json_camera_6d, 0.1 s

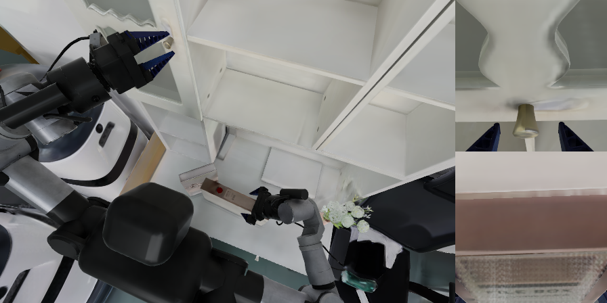R 86 229 931, -46 16 88, -42 83 -37, 93. L -132 -234 464, 77 -59 25, 0 -40 -92, 47. Camera 1159, 0 -40 -92
{"right": {"position": [0.086, 0.229, 0.931], "rotation": [0.785, 0.537, 0.309, -0.420, 0.828, -0.371], "gripper": 0.093}, "left": {"position": [-0.132, -0.234, 0.464], "rotation": [-0.638, -0.704, 0.310, -0.002, -0.401, -0.916], "gripper": 0.047}}

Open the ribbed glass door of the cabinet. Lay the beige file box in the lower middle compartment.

{"right": {"position": [0.085, 0.229, 0.931], "rotation": [0.785, 0.536, 0.311, -0.419, 0.829, -0.370], "gripper": 0.088}, "left": {"position": [-0.131, -0.234, 0.466], "rotation": [-0.640, -0.703, 0.312, -0.001, -0.405, -0.914], "gripper": 0.042}}
